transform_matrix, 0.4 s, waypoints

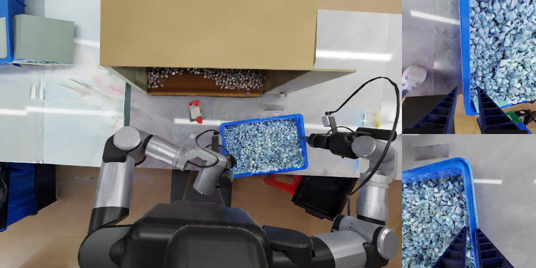R 287 -460 62, 15 31 -94, 7 -95 -31, 16. L 174 -104 83, 5 -26 -96, 16 -95 27, 33. Camera 303 7 936, -3 0 -100, 6 -100 0
right matrix: 0.986 0.072 0.151 0.287 0.021 -0.949 0.314 -0.460 0.166 -0.307 -0.937 0.062; gripper: 0.016
left matrix: 0.985 0.164 0.053 0.174 0.172 -0.949 -0.264 -0.104 0.007 0.269 -0.963 0.083; gripper: 0.033

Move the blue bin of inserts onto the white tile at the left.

right matrix: 0.986 0.072 0.150 0.287 0.022 -0.949 0.314 -0.460 0.165 -0.306 -0.938 0.061; gripper: 0.027
left matrix: 0.985 0.164 0.052 0.173 0.172 -0.950 -0.262 -0.107 0.006 0.267 -0.964 0.070; gripper: 0.034
